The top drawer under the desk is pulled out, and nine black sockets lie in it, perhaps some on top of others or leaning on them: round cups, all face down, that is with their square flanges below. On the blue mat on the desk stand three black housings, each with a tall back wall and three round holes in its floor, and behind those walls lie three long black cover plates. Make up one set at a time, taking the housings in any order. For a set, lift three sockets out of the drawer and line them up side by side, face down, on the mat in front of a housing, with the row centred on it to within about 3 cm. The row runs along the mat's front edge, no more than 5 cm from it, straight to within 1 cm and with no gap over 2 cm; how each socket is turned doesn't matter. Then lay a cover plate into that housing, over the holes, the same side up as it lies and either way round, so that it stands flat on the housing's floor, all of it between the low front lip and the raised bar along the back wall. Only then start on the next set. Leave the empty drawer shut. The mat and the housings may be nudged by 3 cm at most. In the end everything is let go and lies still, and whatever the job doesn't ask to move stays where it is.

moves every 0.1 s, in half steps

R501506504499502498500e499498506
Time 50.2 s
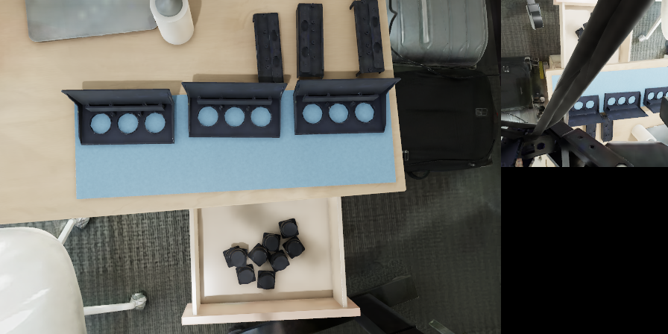C585 R576575229473596498404473495088e591515111

R503524519497506492500e498494518
R506550542496510483500e493488539
R510584568496516473500e488482564
R507618589497520463500e480478591
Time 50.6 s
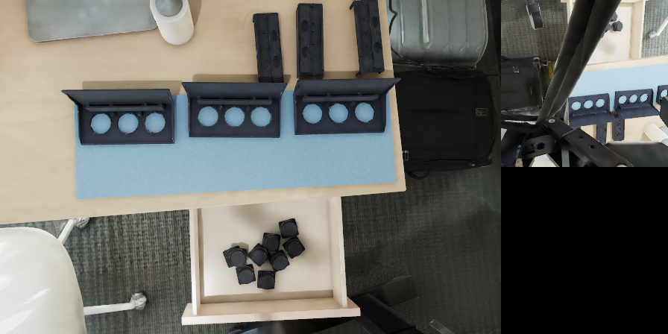C585 R577581234480598498402480500088e590513116

R501648605499522455500e472478616
R491672612501522451500e464482636
R478692614504518449500e456488653
R462710608508512451500e447500664
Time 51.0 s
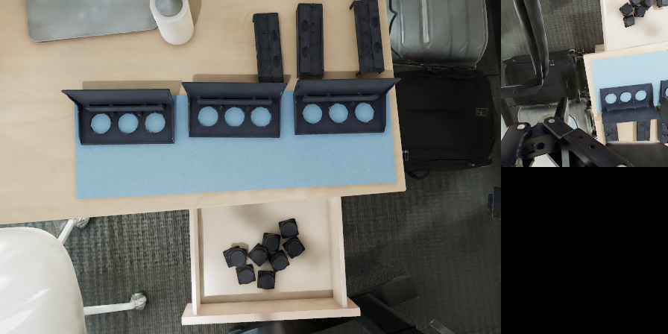C585 R576606250504600500401504510088e585511134

R441726595512506458500e438514672
R418740575515498465500e431528673
R394750547516492474500e427544670
R376756514514486485500e424560665
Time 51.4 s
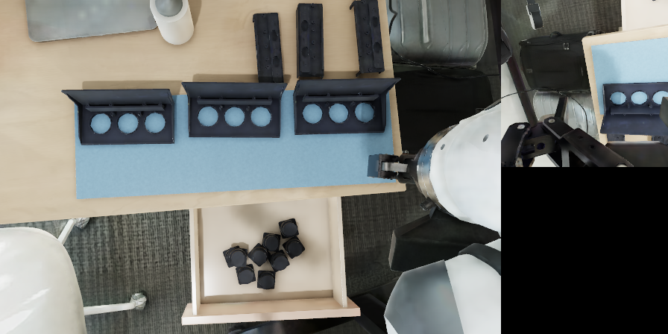C585 R563642260522597508403521509088e575514158

R411680500508490494500e444548613
R399676472507488503500e443556604
R387676444504486509500e443564597
R367694404500484517500e436576599
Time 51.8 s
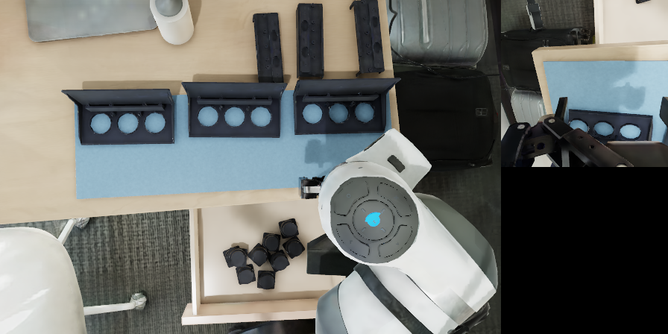C585 R546672255520597512402520502088e566523176

R359702364491484523500e431588598
R402644395492490517500e451566570
R415624389489494520500e454566560
R423602386489496520500e460562549
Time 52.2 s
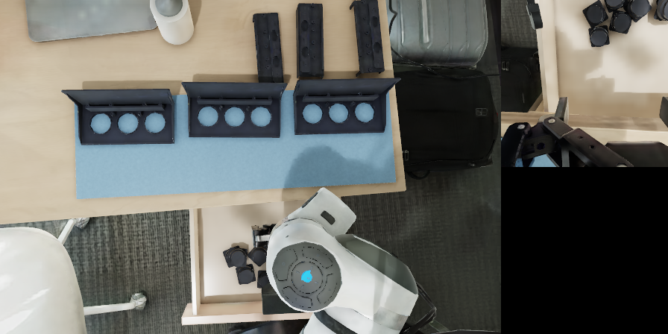C585 R529696236509599508401510494088e557535187

R426592376486496522500e464560544
R438578380485498517500e469554536
R457554411487500513500e476540526
R476526451494500509500e487522513
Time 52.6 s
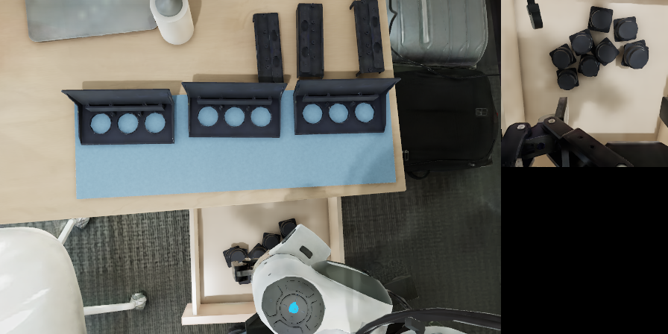C585 R520708219501600500400501492088e552542193

R489508481
R495496496
R498492501
R500492500
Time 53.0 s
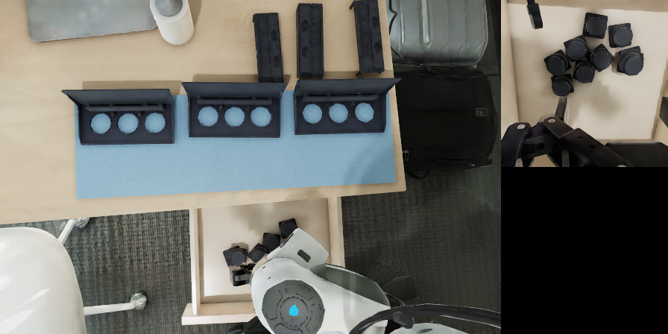C585 R519709217499600500400499492088e552543194

R500494500
R501494502
R504494502
R504494502
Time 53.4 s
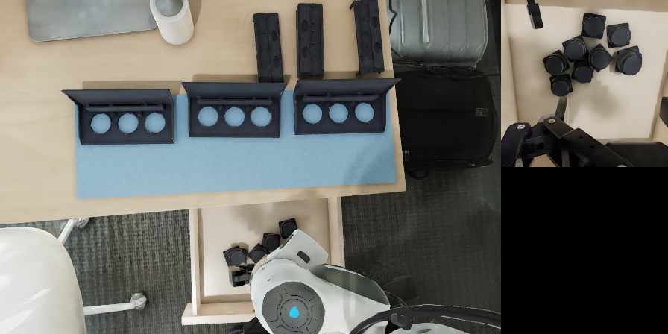C585 R518709217499600500400499492088e552543194

R504494502
R503494501
R503496501
R503498498
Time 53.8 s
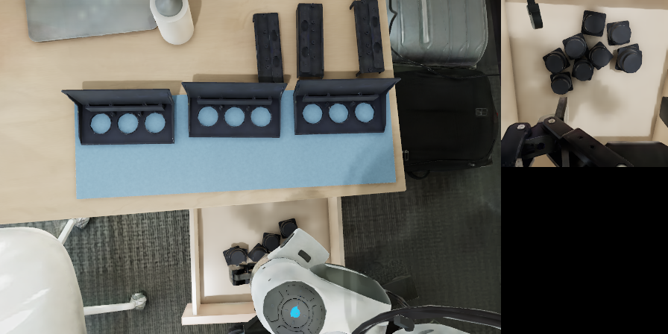C585 R518709218499600500400499492088e552543193

R502498496
R502500496
hold
hold
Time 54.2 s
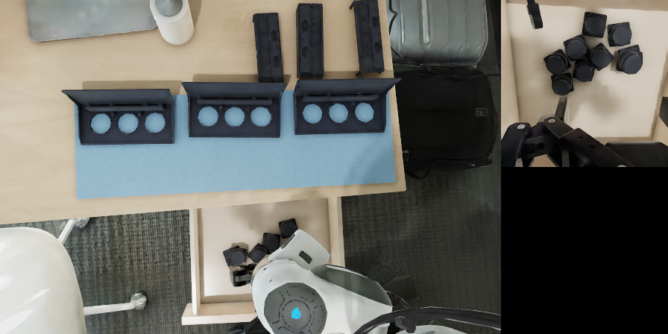C585 R519708217499600500400499492088e552543193

hold
hold
R494508502497510499469
R488516501496520501469
R477536501491540501471
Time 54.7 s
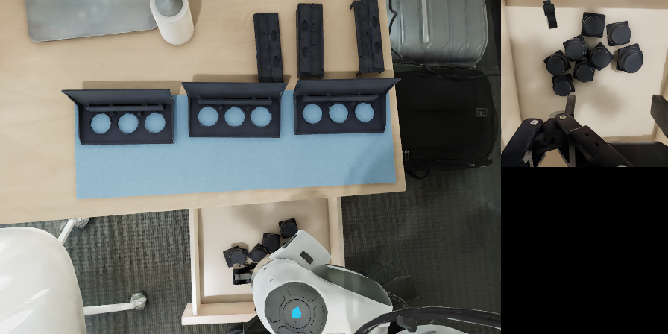C585 R519709218499600500400499498070e552543194

R464556500488556503482
R452576501482570505493
R446592503480578506500
R445594504480576506500
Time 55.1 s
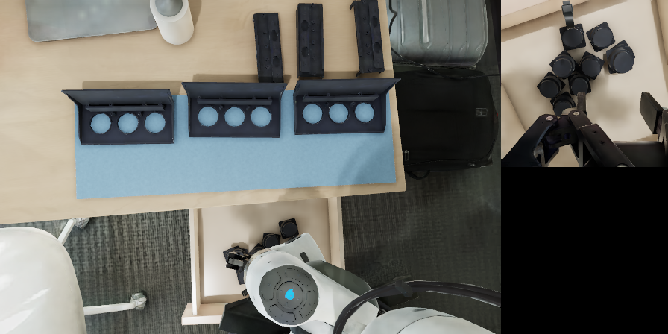C585 R514715217495600495405497531057e552549198

R447592504480570506500
R452580504483560507500
R455570504485552506500
R463556503489540505500
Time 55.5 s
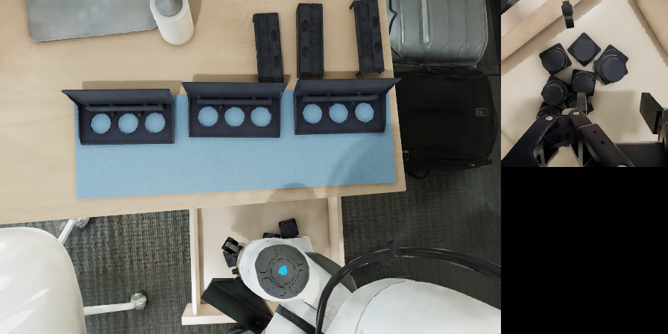C585 R510724217491599490418499557057e552558203

R468544502492530506500
R474534501493520504500
R477526499495512503500
R480522499497508502500
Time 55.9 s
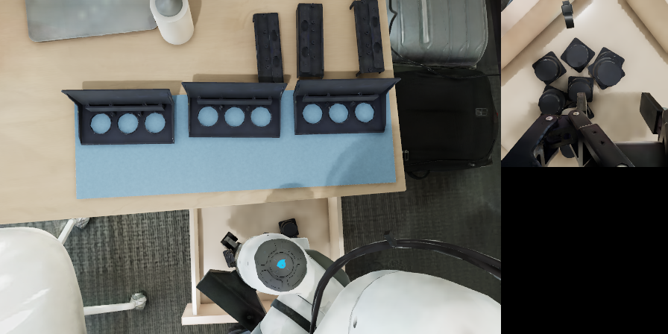C585 R508726218490599489423499564057e552561205

R482518498497506502500
R483518497497506502500
R483518497497506502500
R486518497
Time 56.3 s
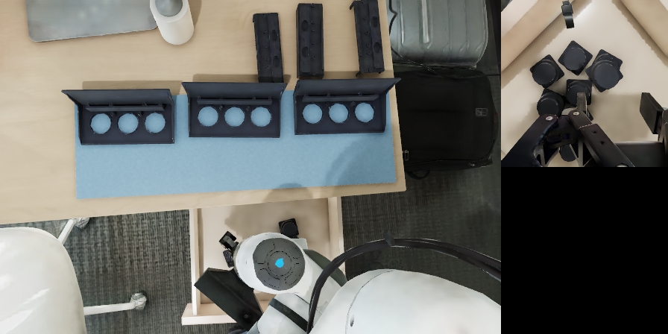C585 R507727217489599488424499566057e552562205

R492514498
R496508501
hold
hold
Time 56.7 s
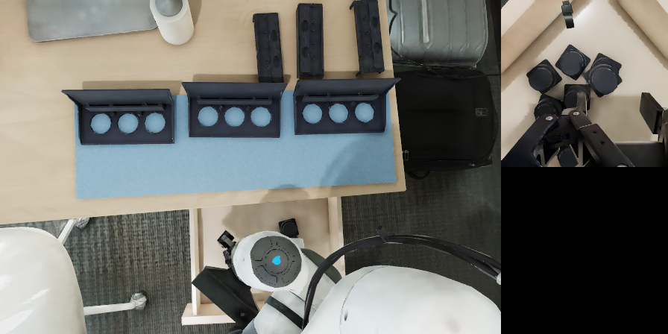C585 R506729217488599488425500566057e552564206

R501496502
R503496501
R502496499
R502496499
R502496499
R502496499
R503496498
R503496498
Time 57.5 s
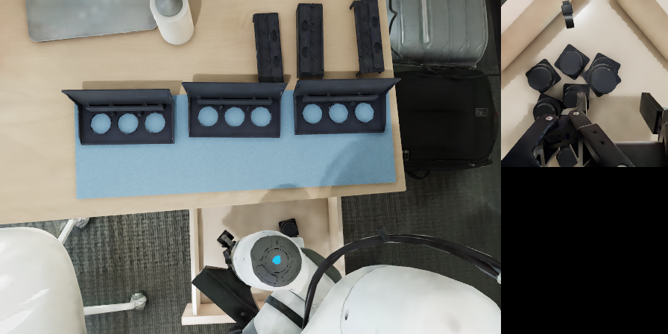C585 R506729218488599488425499566057e552565206

R499518496
R497538492
R495564489
R490586490499498498500
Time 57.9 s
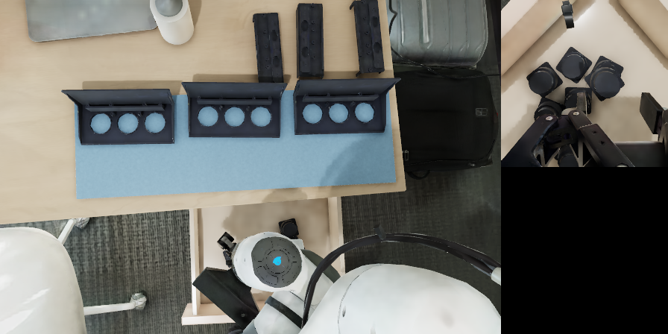C585 R506732216488598487425500566057e551567207

R490594492
R489592498
R489580502
R492566506
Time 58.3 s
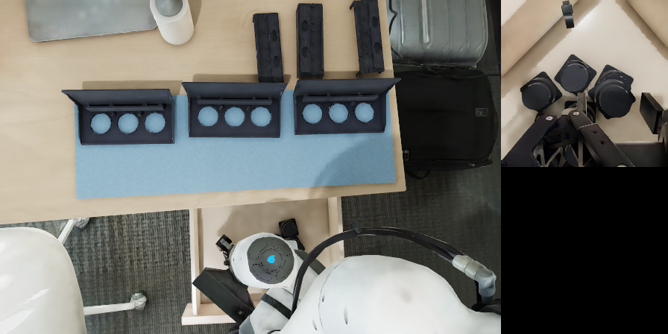C585 R504742214488598485425501566057e549576208

R496548508
R497532509
R500522510
R501516509
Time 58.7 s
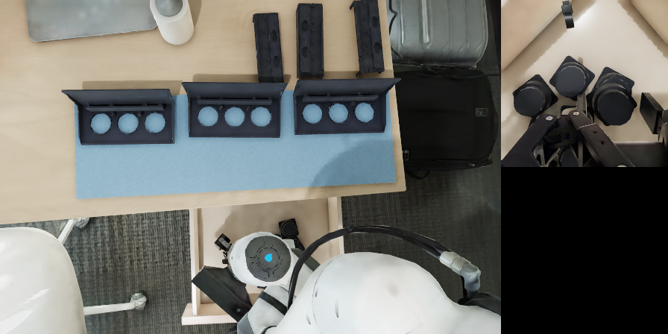C585 R504745214487598486425500566057e548580209

R502516506
R503516505
R502514503
R499510503
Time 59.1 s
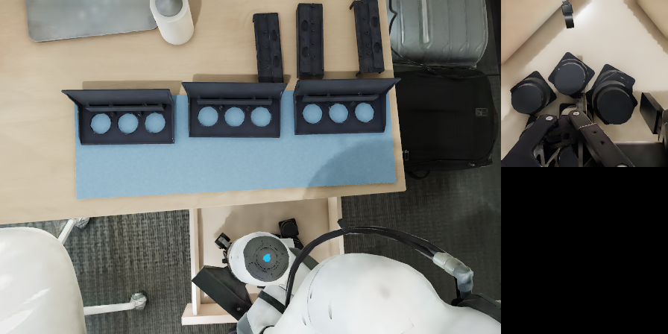C585 R504746215489598487424500565057e546581208

R498506501
hold
hold
hold
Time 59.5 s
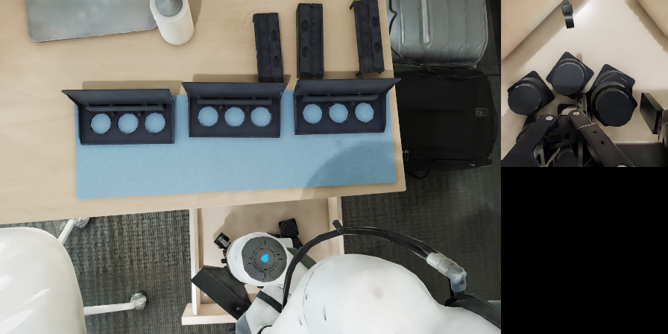C585 R504747215489599487424500565057e545581208

hold
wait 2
R502498499500502500460
R502498499500502500460
R502498499500500500460
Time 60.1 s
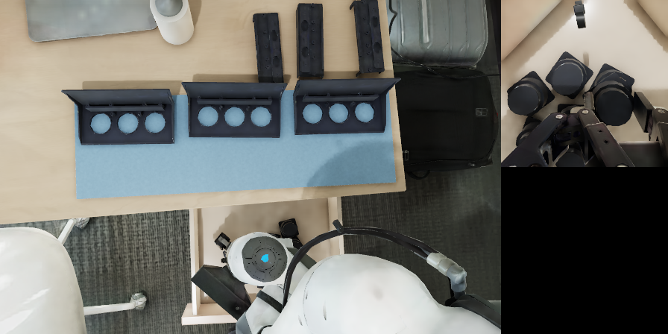C585 R504747215489599487425500566042e545581208

R502498499500500500460
R501498497500500500460
R501498497500500500460
R501498497500500500460
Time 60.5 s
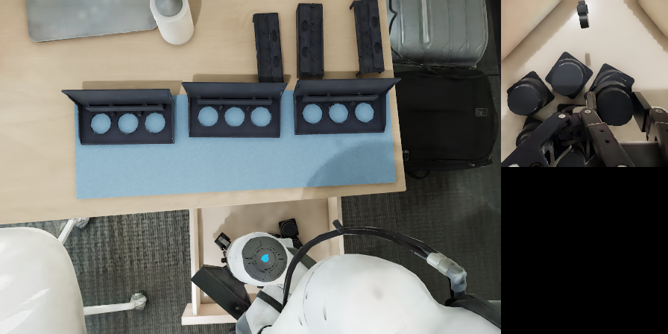C585 R504747215489599487425500566040e546581208

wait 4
R503478501
R504458502
R506416505
R508376509
R493340522
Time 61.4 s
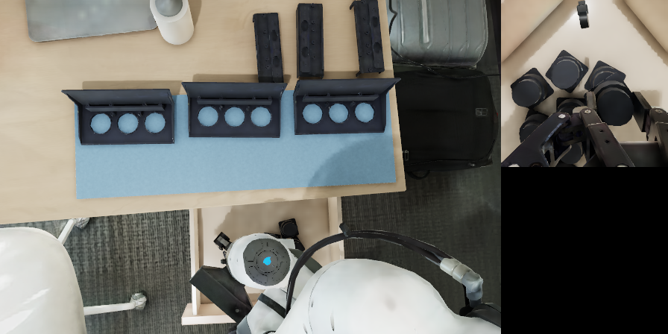C585 R503739217488599489425498566040e547574207

R480318531496496498490
R461312546495494496490
R449316556497492495490
R439324563498490497490
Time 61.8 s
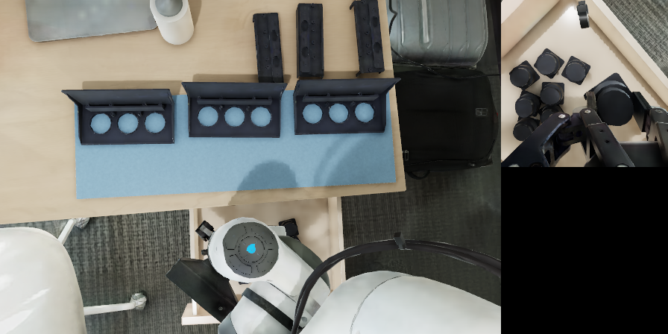C585 R495714225488599489424498565040e554555202

R433334565498490497490
R418348572496488498490
R407360580496488498490
R387384586497488499490
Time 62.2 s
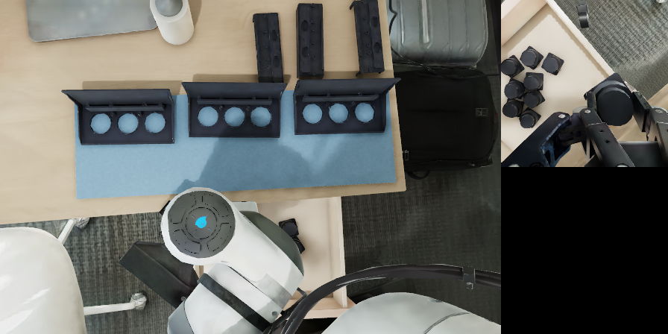C585 R482691235490599489422499563040e556545197

R370406590496488501490
R350440589496488501490
R333468589494486502490
R330500584492488503490
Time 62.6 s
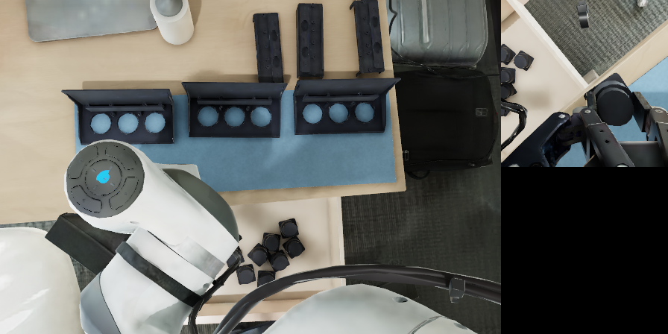C585 R462678246491599490419499559040e549550197

R336522582492490503490
R366552577494492502490
R391570571494492502490
R430582557496494501490
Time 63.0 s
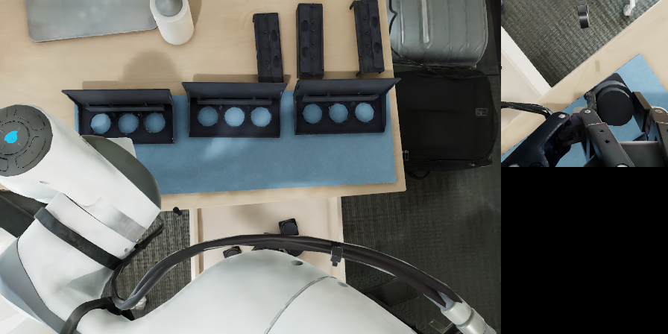C585 R442683253491599488418499557040e537567199

R458582545496494501490
R481572537
R494558531
R501538526
